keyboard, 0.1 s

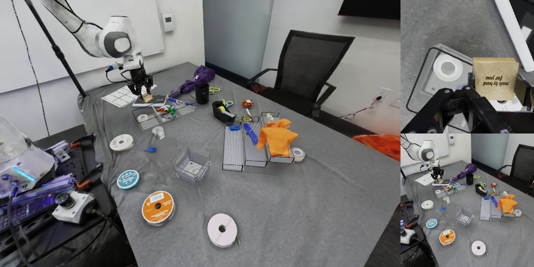R -312 426 772, 0 100 0, 56 0 83, 51. Camera 537, -4 68 74, 100 6 0

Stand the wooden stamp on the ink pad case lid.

> a3 f2 w14 q4 x40
